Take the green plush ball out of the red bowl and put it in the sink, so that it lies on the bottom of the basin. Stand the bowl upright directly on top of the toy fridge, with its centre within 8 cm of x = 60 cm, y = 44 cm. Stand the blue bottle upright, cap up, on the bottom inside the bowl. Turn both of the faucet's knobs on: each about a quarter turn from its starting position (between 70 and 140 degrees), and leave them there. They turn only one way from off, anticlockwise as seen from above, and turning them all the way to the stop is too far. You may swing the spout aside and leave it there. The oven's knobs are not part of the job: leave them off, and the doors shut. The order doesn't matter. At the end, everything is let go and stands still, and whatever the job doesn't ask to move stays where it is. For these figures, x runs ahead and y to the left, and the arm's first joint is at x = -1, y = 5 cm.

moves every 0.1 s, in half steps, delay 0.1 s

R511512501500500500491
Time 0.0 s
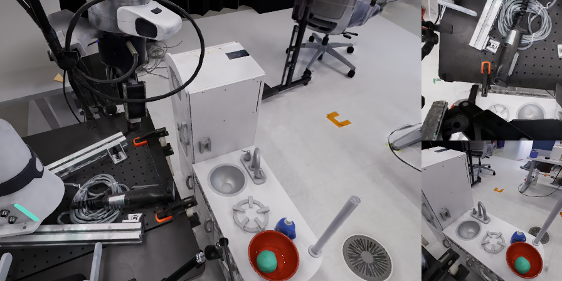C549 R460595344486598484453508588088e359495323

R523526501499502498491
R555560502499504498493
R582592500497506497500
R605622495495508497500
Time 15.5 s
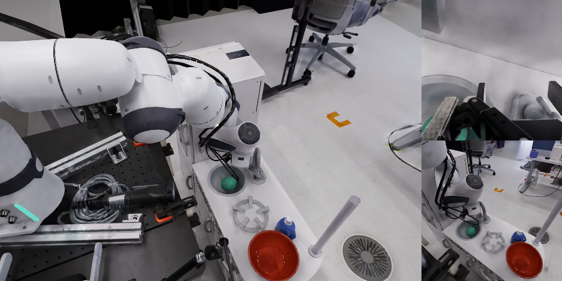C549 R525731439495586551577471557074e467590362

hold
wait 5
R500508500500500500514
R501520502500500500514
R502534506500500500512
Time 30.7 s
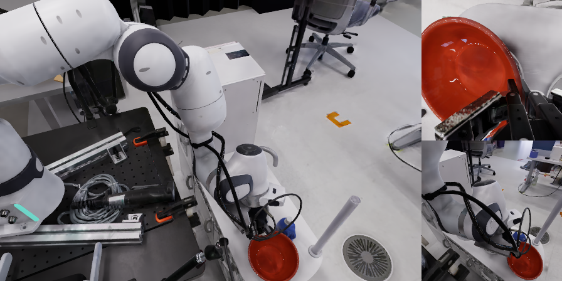C549 R541726343516594470453534581007e468572368

R482326474499494498493
R476306489499492498493
R466300506499492498493
R455312545500492500493
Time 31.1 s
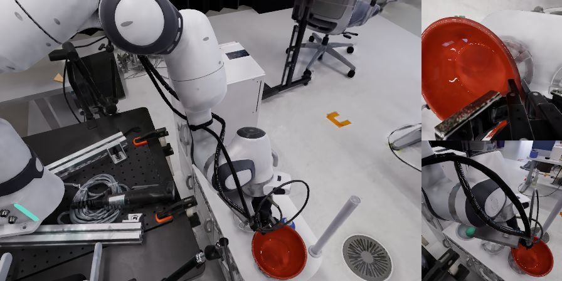C549 R541704341518594470451535580007e465553369

R446326577500494500493
R440352610499494502493
R439372629498496501493
R444388638498498499494
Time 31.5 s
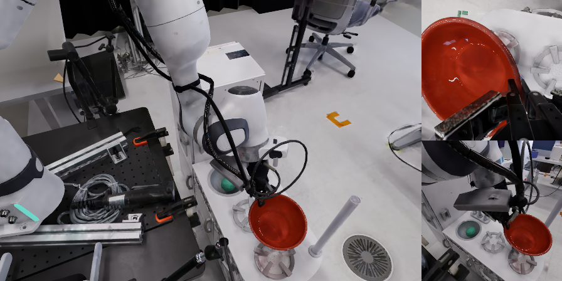C549 R535681353520594471447535577007e454531374

R450396639498500499493
R456398637499500496494
R464398634
R468396633499500496494
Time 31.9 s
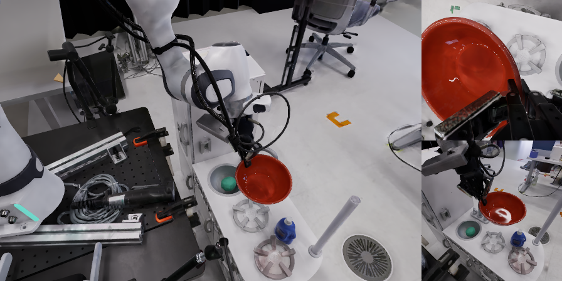C549 R526667377520594471443535574007e439520382

R470396635
R473396638499500496494
R479394642
R484398647500500494494
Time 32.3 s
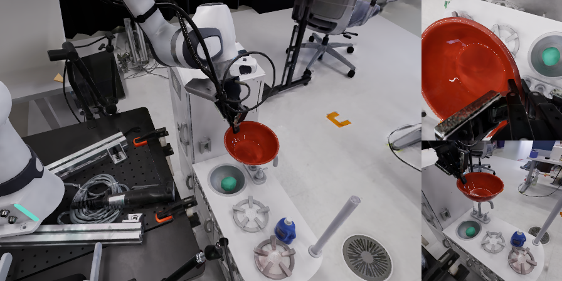C549 R518653398520594471441535573007e427512384

R485400649498500492494
R484408653498500492494
R483416658498500492494e477506520
R482428667498500492494e484520530
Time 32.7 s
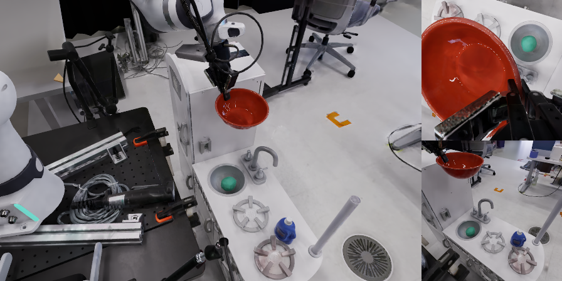C549 R511640420521593472439535571007e419509385

R481438671498502494494
R480450673498502494494
R482464679498502492494
R479482686498502492494
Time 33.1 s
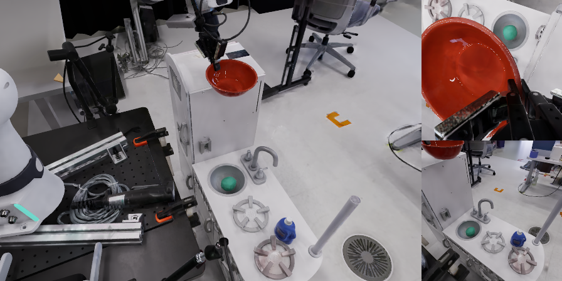C549 R503630444522593472437536569007e416510388

R475496692498502494494
R474508690498504494494
R477516685500504494494
R485540657501504496494
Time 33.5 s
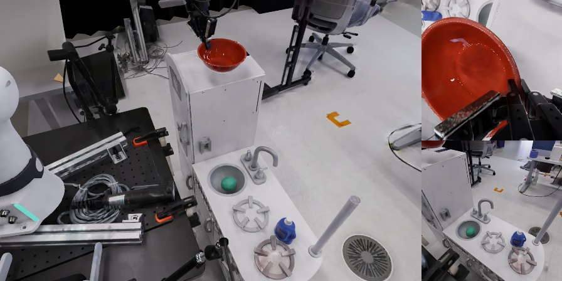C549 R496626468524593471436537567007e415519396

R490564633
R501580594
R509588564
R513576542
